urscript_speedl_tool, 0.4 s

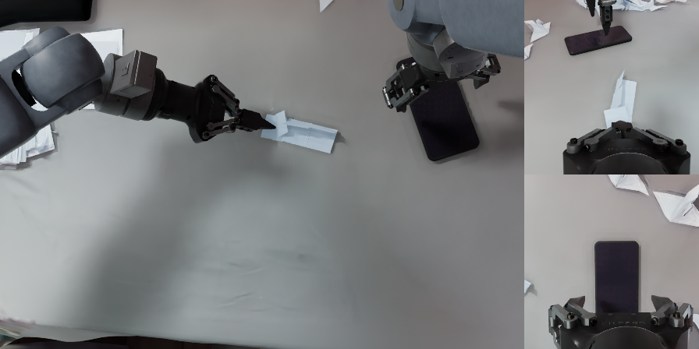R 39 810 273, 0 100 0, 97 0 26, 92. L -194 840 260, 71 70 -9, -13 1 -99, 0. Camera 852, -23 95 21, 97 24 0

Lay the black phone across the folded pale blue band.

speedl(in_tool([0.008, -0.002, 0.048, 0.01, -0.01, -0.02]), a=5) # right
rq_move(38) # right
speedl(in_tool([0.000, 0.000, -0.001, 0.00, 0.00, 0.00]), a=5) # left
rq_move(255) # left
